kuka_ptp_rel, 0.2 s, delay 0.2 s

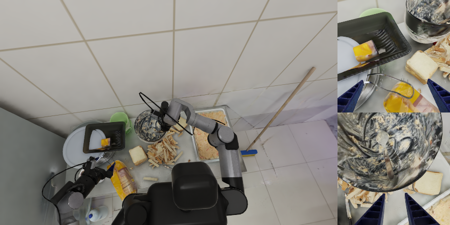R joints -104 -27 58 -68 -88 93 -81, 435 51 219, 13 21 -97, 84 -54 -1, 33. L joints 66 51 69 -129 126 53 135, 241 418 239, 74 -31 -59, -37 -93 3, 103. Camera 56 55 1244, 42 -2 -91, -8 -100 -1

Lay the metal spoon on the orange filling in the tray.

R: PTP_REL {A1 -1.54, A2 0.86, A3 2.74, A4 1.70, A5 -2.09, A6 -2.60, A7 -1.92}
R: GRIP(32.2)
